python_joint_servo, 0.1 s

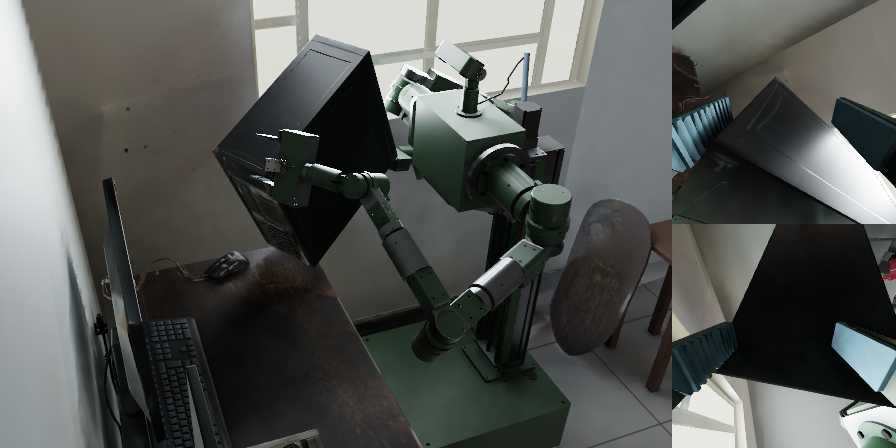R joints 28 -98 -67 -125 145 67 44, 156 -316 175, 85 40 34, -38 92 -10, 86. L joints 3 64 -29 -105 -69 39 -90, 553 40 426, 45 -88 -14, -29 -29 91, 86. Camera 871 1411 1201, -28 -78 -56, -94 34 0
right.servo_j([0.489, -1.718, -1.172, -2.189, 2.531, 1.163, 0.770])
right.gripper.move(0.086)
left.servo_j([0.045, 1.111, -0.508, -1.827, -1.204, 0.680, -1.577])
left.gripper.move(0.086)

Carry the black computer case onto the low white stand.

right.servo_j([0.489, -1.722, -1.169, -2.190, 2.538, 1.177, 0.758])
left.servo_j([0.044, 1.118, -0.513, -1.816, -1.235, 0.666, -1.562])
